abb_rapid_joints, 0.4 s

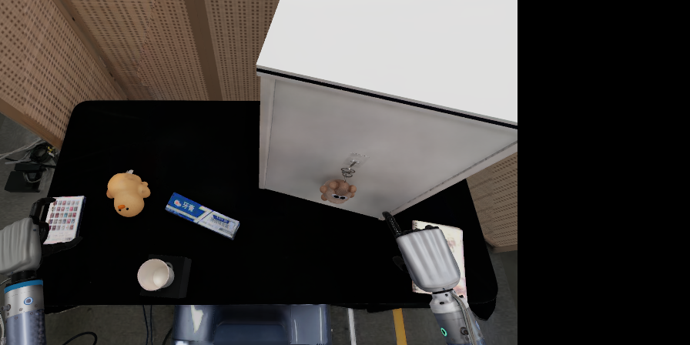R joints 6 -60 1 -112 -97 84 -42, 315 -332 269, 40 25 -88, 85 27 46, 96, tips -12 78 136, -17 158 142, -21 85 84, -35 80 71, -51 87 61. L joints -4 -73 -12 -109 64 91 17, 357 418 229, 56 -27 -78, 77 52 37, 95, tips -18 81 135, -13 161 136, 6 84 83, 22 84 71, 39 90 64. Camera 218 -34 886, 38 -1 -93, 0 -100 1
T_ROB_R: MoveAbsJ [6.3,-60.4,1.5,-111.9,-96.7,83.9,-42.0], vmax, fine, tool0;
T_ROB_R: g_MoveTo 96.0;
T_ROB_R: Set_thumb [-11.9,78.3,135.6];
T_ROB_R: Set_index [-16.9,158.2,141.8];
T_ROB_R: Set_middle [-20.6,84.9,83.8];
T_ROB_R: Set_ring [-34.8,80.3,71.3];
T_ROB_R: Set_little [-51.0,87.5,60.7];
T_ROB_L: MoveAbsJ [-3.7,-72.9,-11.7,-109.0,63.9,90.7,17.1], vmax, fine, tool0;
T_ROB_L: g_MoveTo 95.0;
T_ROB_L: Set_thumb [-17.9,80.6,134.6];
T_ROB_L: Set_index [-13.1,160.9,136.0];
T_ROB_L: Set_middle [6.2,84.1,83.3];
T_ROB_L: Set_ring [22.4,84.0,70.8];
T_ROB_L: Set_little [39.4,90.0,63.7];

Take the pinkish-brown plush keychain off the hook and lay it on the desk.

T_ROB_R: MoveAbsJ [9.2,-62.6,1.4,-113.2,-102.0,81.2,-58.8], vmax, fine, tool0;
T_ROB_L: MoveAbsJ [-10.4,-85.6,-23.7,-108.6,42.2,93.7,27.0], vmax, fine, tool0;
